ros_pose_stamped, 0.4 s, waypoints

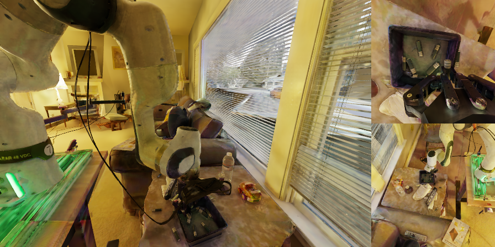R 482 -61 94, 1 -1 -100, -97 -25 0, 14. Camera 357 -489 587, 24 93 -28, 97 -25 2
pose: {position: {x: 0.4824, y: -0.0610, z: 0.0938}, orientation: {x: 0.791, y: -0.612, z: 0.006, w: 0.004}}
gripper: {position: 0.0141}

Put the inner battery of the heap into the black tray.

pose: {position: {x: 0.5120, y: -0.0805, z: 0.0565}, orientation: {x: 0.736, y: -0.677, z: -0.003, w: 0.000}}
gripper: {position: 0.0003}
